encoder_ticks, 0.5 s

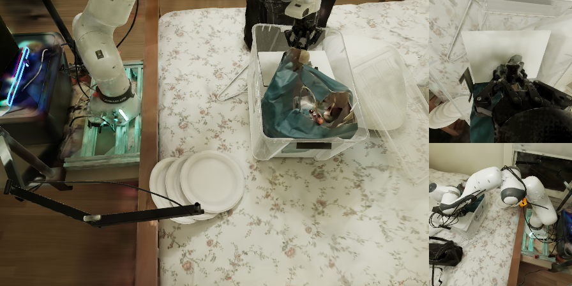R joints 22 36 -14 -84 -6 121 108, 719 90 249, 8 -23 -97, 99 -5 9, 36. Camera 310 -715 1068, 4 46 -89, 100 -8 1
2303,2458,1884,1090,1975,3429,3282,36

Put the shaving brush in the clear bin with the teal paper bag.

2286,2501,1888,1154,1987,3407,3257,0
